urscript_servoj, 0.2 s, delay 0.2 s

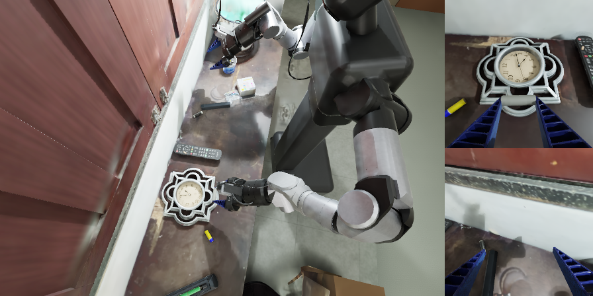R joints -11 -20 0 -139 -17 82 -78, 446 -212 216, 83 13 -54, 15 -99 -2, 103. L joints -36 95 -79 -118 -31 33 -35, 410 373 103, 81 -8 -59, -10 -100 0, 49. Camera 381 541 964, 1 -39 -92, -100 -1 0
servoj([-0.1844, -0.3521, -0.0023, -2.4308, -0.2898, 1.4350, -1.3603]) # right
rq_move(0) # right
servoj([-0.6284, 1.6575, -1.3708, -2.0559, -0.5432, 0.5681, -0.6084]) # left
rq_move(133) # left

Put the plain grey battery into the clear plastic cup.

servoj([-0.1558, -0.3826, 0.0813, -2.4026, -0.3444, 1.3422, -1.4054]) # right
rq_move(49) # right
servoj([-0.5205, 1.3593, -1.2955, -2.0673, -0.8744, 0.7790, -0.5098]) # left
rq_move(162) # left
